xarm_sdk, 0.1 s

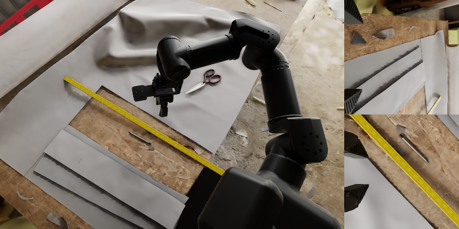R 448 -249 133, 9 10 -99, 74 -67 1, 49. L 370 335 127, 78 -23 -59, -26 -97 3, 108. Camera 190 51 1034, 21 -31 -93, -84 -55 0
right.set_servo_cartesian([448.5, -249.3, 133.2, 179.6, -7.7, 48.0])
right.set_gripper_position(387)
left.set_servo_cartesian([369.9, 334.5, 126.7, 177.1, -53.9, -12.6])
left.set_gripper_position(850)

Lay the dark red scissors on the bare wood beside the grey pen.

right.set_servo_cartesian([442.3, -280.1, 159.0, 177.6, -6.9, 58.1])
right.set_gripper_position(394)
